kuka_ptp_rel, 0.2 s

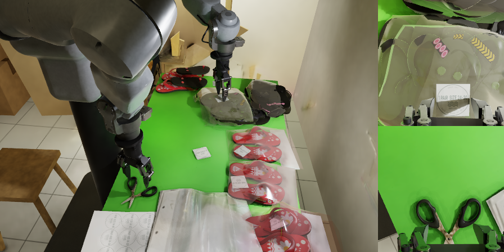R joints 38 55 -128 133 99 -27 35, 182 -186 47, 0 0 -100, 93 -36 0, 66. L joints -1 -31 58 -100 -152 18 -71, 406 266 77, 4 2 -100, 45 -89 0, 56. Camera 417 -737 748, -11 76 -64, 99 14 0

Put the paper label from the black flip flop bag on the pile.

R: GRIP(66.5)
L: PTP_REL {A1 -0.06, A2 -0.02, A3 -0.03, A4 0.09, A5 -0.09, A6 0.14, A7 -0.03}
